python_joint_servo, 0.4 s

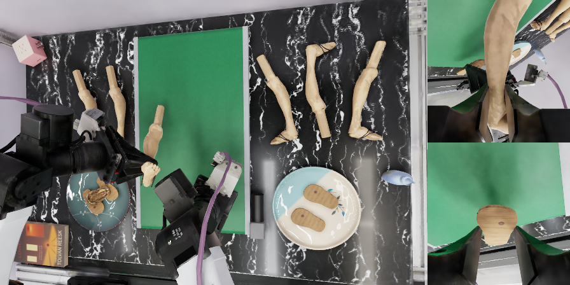R joints 36 116 95 -67 0 62, 283 -56 90, 2 3 -100, -43 -90 -4, 42. L joints -19 127 127 -75 29 -68, 404 51 194, 5 -53 -85, 69 -59 41, 20. Camera 453 -198 705, -1 20 -98, -1 -98 -20
right.servo_j([0.629, 2.022, 1.652, -1.173, -0.008, 1.074])
right.gripper.move(0.042)
left.servo_j([-0.337, 2.219, 2.221, -1.317, 0.510, -1.182])
left.gripper.move(0.020)

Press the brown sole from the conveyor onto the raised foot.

right.servo_j([0.689, 1.817, 1.832, -1.195, 0.116, 1.079])
right.gripper.move(0.000)
left.gripper.move(0.000)
